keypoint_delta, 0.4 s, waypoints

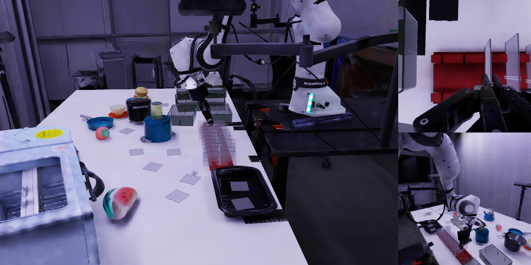R 47 480 1269, 37 93 2, 6 0 -100, 7. Camera 534, 0 38 92, 100 0 0

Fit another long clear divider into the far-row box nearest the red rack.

R499455504500500493499500508
